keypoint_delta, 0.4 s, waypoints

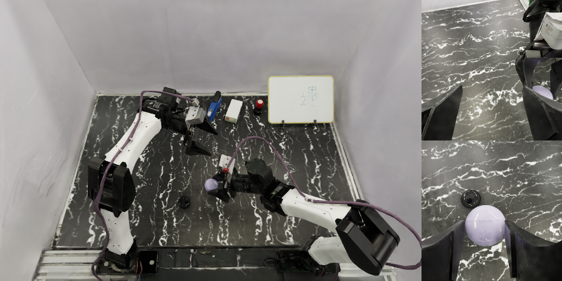R 10 837 350, -92 31 24, 26 2 96, 50. L 7 731 458, 94 23 -23, -24 0 -97, 79. Camera 975, 0 84 54, 100 0 0

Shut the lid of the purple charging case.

R409525479527555519528553495 L500496501499499496502496505
